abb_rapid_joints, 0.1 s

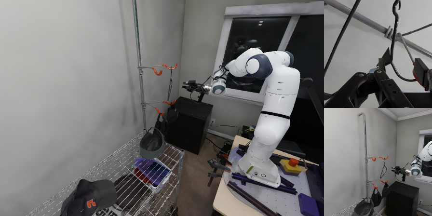R joints -16 10 -21 -128 119 102 -80, 636 -213 339, 91 39 10, -28 41 87, 45. Camera 153 785 752, 50 -70 -51, -81 -58 0
MoveAbsJ [-16.1,10.4,-21.5,-128.3,118.8,102.2,-79.7], vmax, fine, tool0;
g_MoveTo 45.2;

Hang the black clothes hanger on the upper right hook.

MoveAbsJ [-17.0,9.5,-22.1,-129.8,116.6,100.3,-80.5], vmax, fine, tool0;
g_MoveTo 44.8;
